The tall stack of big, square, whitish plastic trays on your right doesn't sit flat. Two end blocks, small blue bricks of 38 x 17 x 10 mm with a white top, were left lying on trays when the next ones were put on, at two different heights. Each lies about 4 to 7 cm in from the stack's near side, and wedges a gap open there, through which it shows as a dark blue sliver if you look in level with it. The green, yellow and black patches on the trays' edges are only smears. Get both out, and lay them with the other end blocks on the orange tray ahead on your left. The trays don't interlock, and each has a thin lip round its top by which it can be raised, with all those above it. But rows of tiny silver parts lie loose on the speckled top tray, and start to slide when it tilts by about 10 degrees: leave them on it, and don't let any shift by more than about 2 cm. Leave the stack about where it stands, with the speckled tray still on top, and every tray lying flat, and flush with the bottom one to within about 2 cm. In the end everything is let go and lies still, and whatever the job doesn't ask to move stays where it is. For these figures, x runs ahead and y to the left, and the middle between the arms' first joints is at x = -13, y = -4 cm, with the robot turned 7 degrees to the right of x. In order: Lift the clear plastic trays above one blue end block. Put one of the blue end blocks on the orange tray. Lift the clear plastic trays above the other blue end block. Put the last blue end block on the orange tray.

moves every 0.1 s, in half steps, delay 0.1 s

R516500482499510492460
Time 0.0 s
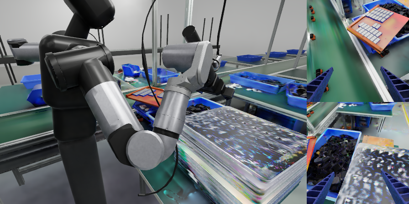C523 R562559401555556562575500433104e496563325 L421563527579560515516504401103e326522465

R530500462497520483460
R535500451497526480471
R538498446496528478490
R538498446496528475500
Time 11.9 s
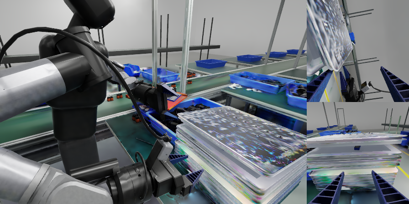C523 R532588340586507551551501414062e419537303 L525564385571497430487401491103e440556491

hold
hold
R515496513498506503484
R531492529497512505484
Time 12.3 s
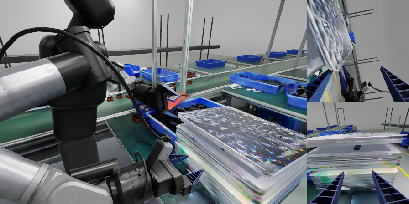C523 R532588340586508550550501413059e418538303 L525564385571497430487401491103e440555491

R542480545497516505491
R547478548497520505500
R552480547499514502500
R559484542502510501500
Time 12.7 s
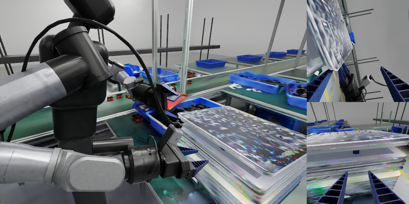C523 R542587349591514538538500408047e418547307 L525564385571497429487401491103e440555491

R563492533
R561492529
R538498515
R532498510
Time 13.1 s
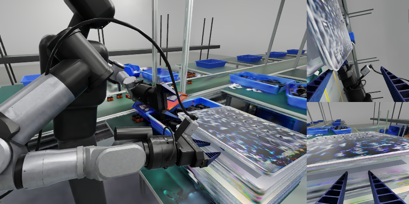C523 R552586354592514536536501407047e425557309 L525564385571497429487401491103e440555491

R535502510
R535498513
R529500508
R517500504
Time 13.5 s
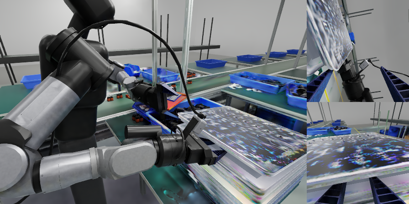C523 R558586357592514536536501407047e430561309 L525564385571497429487401491103e440555491

R512500504
R514500505
R514500505
R512500504
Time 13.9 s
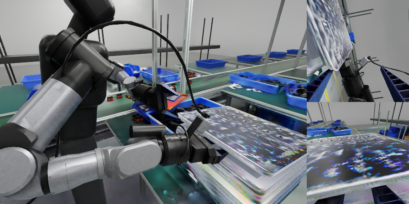C523 R561586357592514536536500407047e433563309 L525564385571497429487401491103e440555491

R512500504
R512500504
R512502504
R508502503
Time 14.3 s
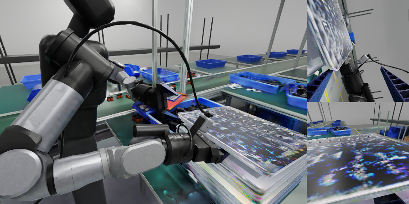C523 R563586358592514536536500407047e436564309 L525564385571497429487401491103e440555491

R503500502500500500460
R502500501500500500460
R502500501500500500474
R500500500500500500491
